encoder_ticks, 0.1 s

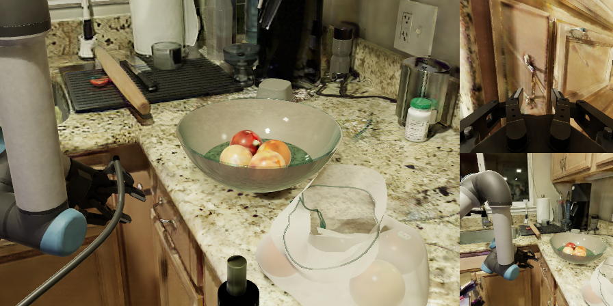R joints -154 -35 126 -224 -122 120, 500 244 -92, 75 -23 -62, -59 18 -78, 45. Camera 80 -570 488, 57 68 -46, 77 -64 0
293,1655,3479,-503,656,3411,45

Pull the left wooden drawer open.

277,1668,3459,-503,667,3398,21
